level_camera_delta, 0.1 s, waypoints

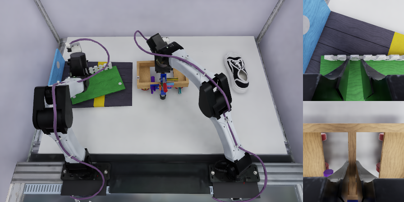R 34 863 640, -3 86 51, 100 1 4, 12. L -365 867 654, -36 49 80, 92 8 37, 21. Camera 955, -2 88 48, 100 2 0

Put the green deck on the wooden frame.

R500496499499500500522 L500500500499500499501
